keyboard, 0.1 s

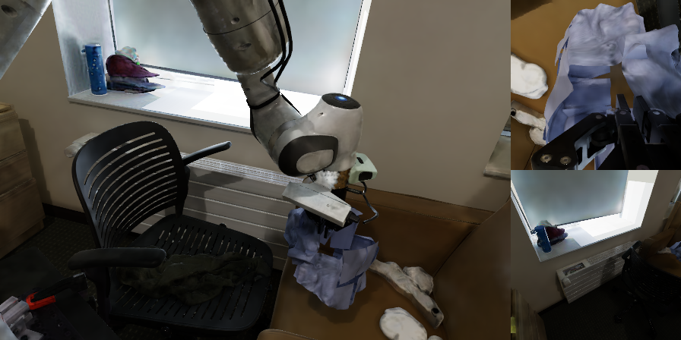R 206 503 641, 12 98 16, -81 0 59, 13. Camera 502, 4 48 88, 100 -8 0

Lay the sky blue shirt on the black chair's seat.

> a12 w9 k1 q1 x13
